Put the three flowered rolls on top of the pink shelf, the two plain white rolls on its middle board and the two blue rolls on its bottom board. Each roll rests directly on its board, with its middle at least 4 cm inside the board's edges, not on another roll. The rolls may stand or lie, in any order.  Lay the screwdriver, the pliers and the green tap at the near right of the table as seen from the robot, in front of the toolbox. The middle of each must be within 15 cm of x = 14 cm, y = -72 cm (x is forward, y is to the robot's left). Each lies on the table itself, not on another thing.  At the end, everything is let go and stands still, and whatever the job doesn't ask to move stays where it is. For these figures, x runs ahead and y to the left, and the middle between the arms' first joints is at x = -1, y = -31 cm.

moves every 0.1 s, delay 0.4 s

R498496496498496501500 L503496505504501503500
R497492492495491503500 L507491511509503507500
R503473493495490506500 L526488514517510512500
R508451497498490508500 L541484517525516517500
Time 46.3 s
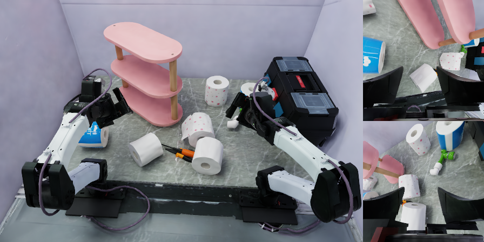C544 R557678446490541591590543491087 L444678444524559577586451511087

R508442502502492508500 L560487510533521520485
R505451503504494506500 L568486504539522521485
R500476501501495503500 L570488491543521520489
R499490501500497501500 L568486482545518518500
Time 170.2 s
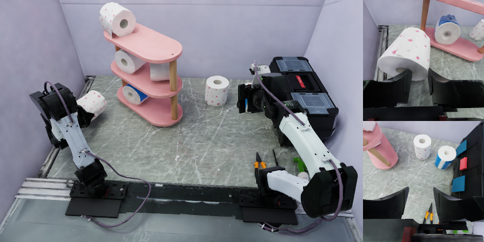C544 R563662446480541589597498523064 L400699472536507593593486465035

L499496499
L499496499
L499497499
hold
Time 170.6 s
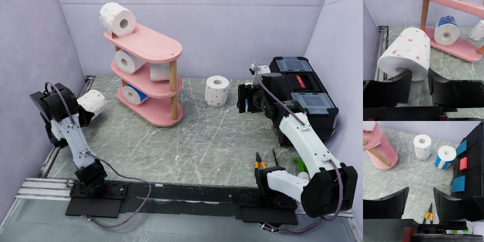C544 R563662446480541589597498523064 L400698472536508593593485466035

hold
hold
hold
hold
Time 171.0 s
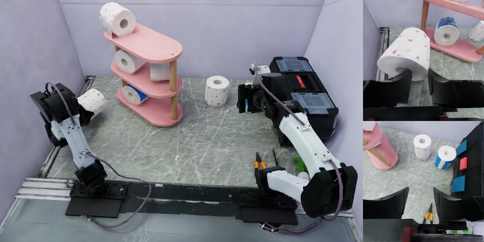C544 R563662446480541589597498523064 L400697472535507593593486466035

hold
hold
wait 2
L504494497498501497490
L508488495495502493490
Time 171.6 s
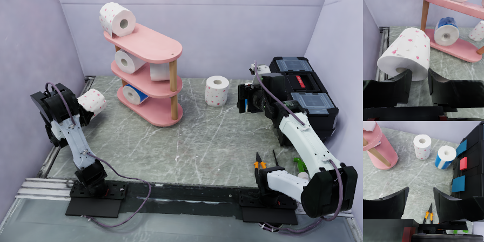C544 R563662446480541589597498523064 L400697472535508593593486466035

L512463492497503493490
L516443491500504493490
L518425493504503496490
L519416496506503498490
L521415498506502498490
L523417500505502498490
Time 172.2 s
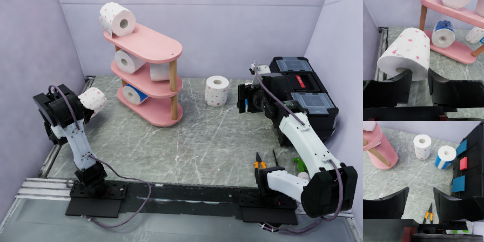C544 R563662446480541589597498523064 L402691470535508593593483466035

L524420499504501497490
L524422499504500496490
L525425497503499495490
L526427497503499495490
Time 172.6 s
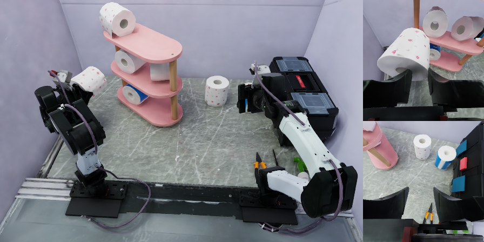C544 R563662446480541589597498523064 L408663468538498592592492462035

L525431497502498495490
L524433498501498495490
L523438500499498494490
L522441502498498493490
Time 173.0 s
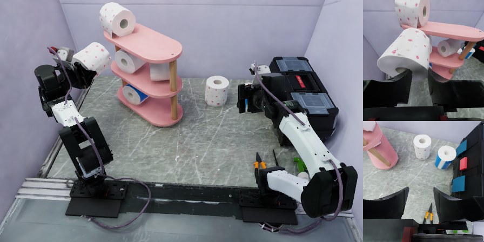C544 R563662446480541589597498523064 L418636466542490590590497457034

L524446510495499493490
L524452519492500493490
L526465534489501495490
L525479545486502496490
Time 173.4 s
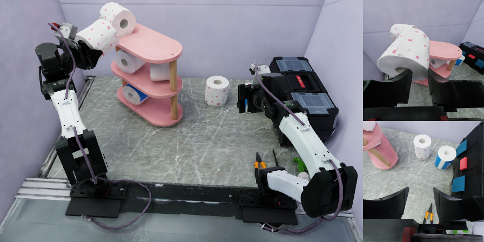C544 R563662446480541589597498523064 L429614463545484588589499454034

L525499555484502499490
L526509558485502501490
L527517556488502503490
L529514551492502503490
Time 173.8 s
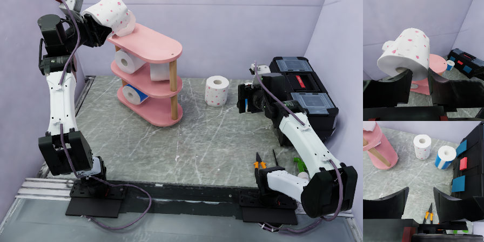C544 R563662446480541589597498523064 L441595465551484584585495447034

L526511543498501503490
L523509538501501502490
L516510528504500502490
L511508521507499501490
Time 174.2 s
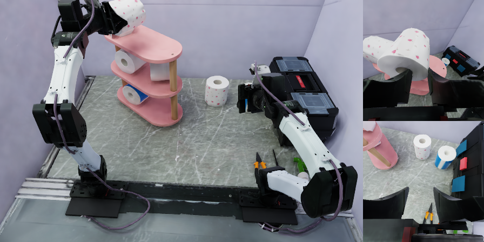C544 R563662446480541589597498523064 L452599483557498582581484443034

L506508516509499501490
L505511513508499501490
L503506508508500501490
L502499505510500501490
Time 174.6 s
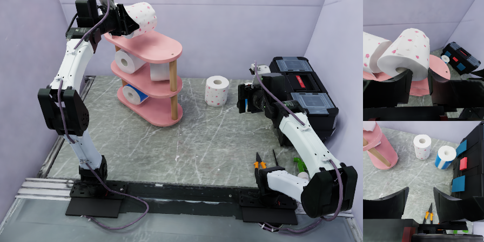C544 R563662446480541589597498523064 L459607492560506580579480442034

L502500503508500501490
L502503503506500501490
L502503503504500501490
L502503504
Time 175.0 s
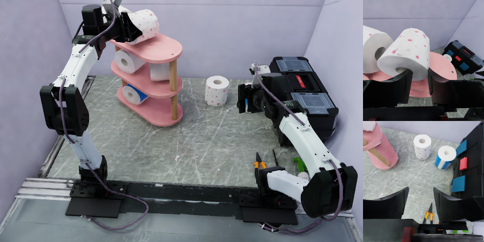C544 R563662446480541589597498523064 L460615495559506580580480443034

L502502503501500501530
L503502503501500501530
L503502503501500501528
L503502503
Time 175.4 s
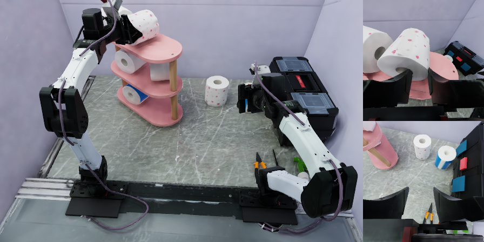C544 R563662446480541589597498523064 L460616494559503580580482442034

L502502503
L502502503
L502502503
L502501503
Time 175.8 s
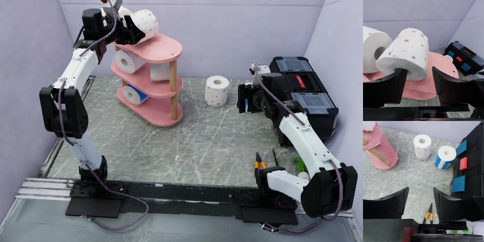C544 R563662446480541589597498523064 L460616494559502580580483442063

L501501503
L500500503
L500500503
L500500503
L500500503
L500501502
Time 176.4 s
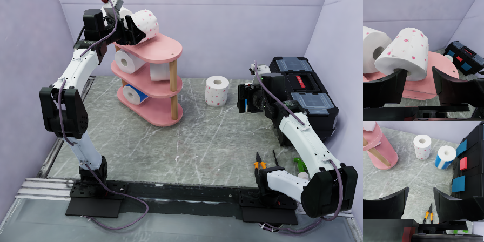C544 R563662446480541589597498523064 L461616494559503580580483442063

L500501502
L500502502
L500502501
hold
hold
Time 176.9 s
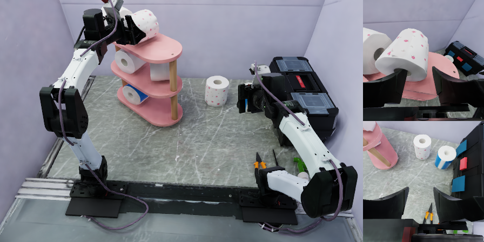C544 R563662446480541589597498523064 L461616495559502581580484442063

hold
R496500509499497499500 L499497499
R491500517497494498500 L497495498
R483506538493490496500 L494492494501498500500
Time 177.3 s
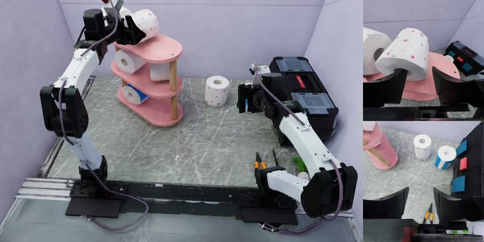C544 R563662446480541589597498523064 L461616495559502581580484442063

R475510557489487494500 L491489491502497500500
R471515572488487494500 L488487487503497500500
R470518578488487494500 L486486482504497500500
R471517578490489495500 L480488475504495500500
R471508577493489497500 L476490472504494500500
R470507577495490497500 L475503470500492503500
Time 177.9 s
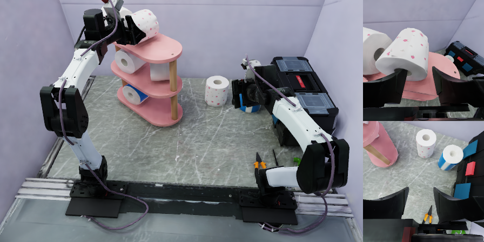C544 R558667457476553581595497530064 L461616495559502581580484442063

R470513575494491497500 L477514470496491505500
R472517566495492497500 L477540459487488510500
R475518560495493498500 L475562447479484514500
R482514541497494499500 L475576436474482519500
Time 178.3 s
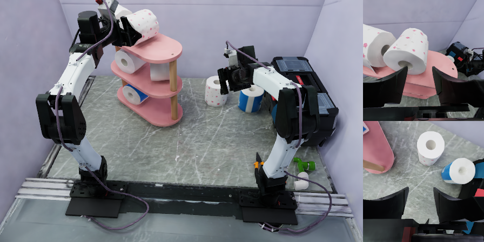C544 R550674483472565571592497539064 L457614489556500583582486444063

R487509529498495500500 L476578430472481521500
R492505510498497500500 L481571436475484520500
R495500503 L482567445477486518500
R496499499 L487553461483491513500
